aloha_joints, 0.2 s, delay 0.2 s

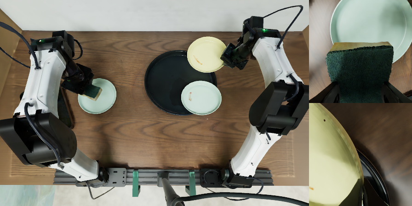R joints -7 126 110 -60 -9 28, 485 -280 118, 24 12 -96, -52 -82 -23, 3. L joints 10 106 93 -79 1 -57, 336 310 167, -2 -1 -100, 92 -39 -1, 42. Camera 63 36 787, 32 0 -95, 1 -100 0
[0.175, 1.847, 1.631, -1.374, 0.014, -0.990, 0.45, -0.122, 2.198, 1.922, -1.055, -0.157, 0.480, 0.03]

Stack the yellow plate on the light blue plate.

[0.175, 1.847, 1.631, -1.374, 0.014, -0.990, 0.34, 0.006, 2.053, 1.826, -1.066, -0.158, 0.575, 0.00]
